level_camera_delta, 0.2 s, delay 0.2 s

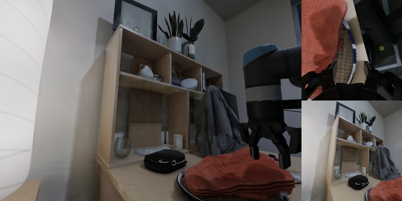R 325 95 353, 8 99 9, 33 6 -94, 52. Camera 239, -1 -15 99, 100 -3 0

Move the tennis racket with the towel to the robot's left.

R489475500507506497516
